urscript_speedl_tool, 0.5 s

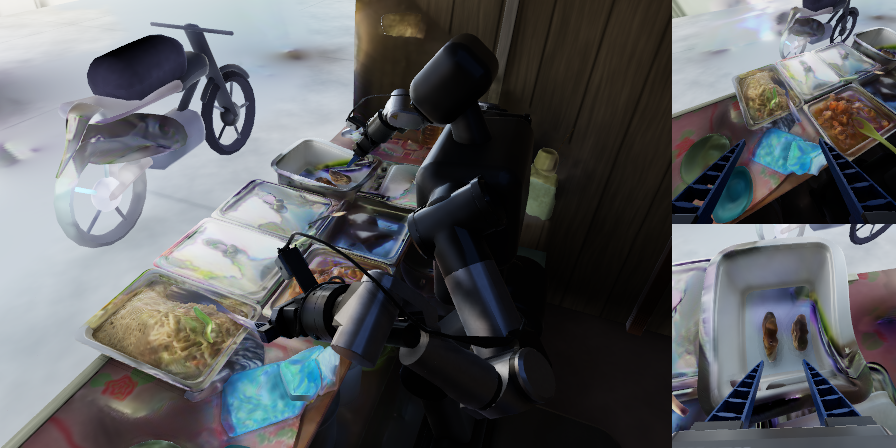R 61 780 1480, -51 81 29, 52 3 85, 57. L -101 637 614, -56 57 60, 75 4 65, 101. Camera 926, 0 58 82, 100 0 0

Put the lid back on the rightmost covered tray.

speedl(in_tool([-0.189, 0.114, -0.160, -0.08, 0.01, 0.13]), a=5) # right
rq_move(109) # right
speedl(in_tool([0.000, 0.000, 0.000, 0.00, 0.00, 0.00]), a=5) # left
rq_move(0) # left
